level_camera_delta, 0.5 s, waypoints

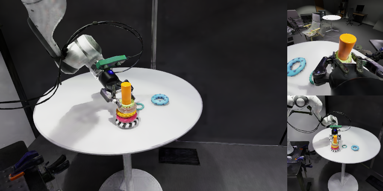R -69 372 614, 62 50 -61, -70 0 -71, 66. Camera 482, 0 48 88, 100 0 0

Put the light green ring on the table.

R498377517500496500460
